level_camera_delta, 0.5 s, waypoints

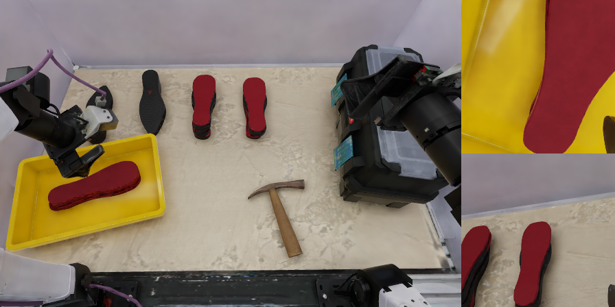R 233 317 302, -17 12 98, 95 29 13, 90. L -377 564 304, 13 97 21, 58 10 -81, 90. Camera 694, 0 87 49, 100 0 0

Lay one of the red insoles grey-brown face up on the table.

L464518454488523500501
